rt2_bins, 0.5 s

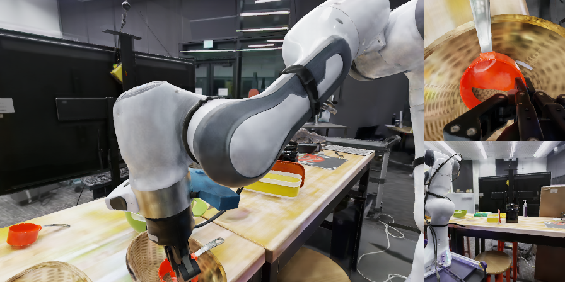R 285 431 37, 3 -20 -98, -99 12 -6, 4. Camera -24 605 361, 78 -59 -18, -60 -80 1

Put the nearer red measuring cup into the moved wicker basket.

0 128 128 128 128 128 128 255
